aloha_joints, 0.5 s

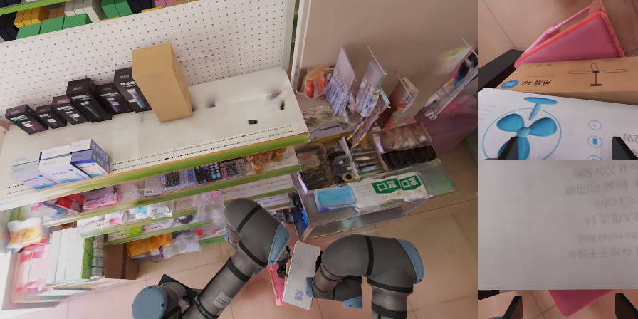R joints -72 -162 -122 4 109 -79, 370 -229 -640, -23 26 -94, 97 12 -21, 88. L joints -108 -163 -114 6 66 -118, 349 -73 -641, -15 -38 -91, 97 12 -21, 88. Camera 190 -21 868, 37 26 -89, 43 -90 -9
[-1.892, -2.852, -1.989, 0.106, 1.148, -2.054, 1.00, -1.258, -2.821, -2.121, 0.077, 1.895, -1.379, 1.00]

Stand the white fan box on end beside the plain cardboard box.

[-1.918, -2.874, -1.953, 0.104, 1.147, -2.081, 1.00, -1.228, -2.847, -2.107, 0.100, 1.901, -1.349, 1.00]
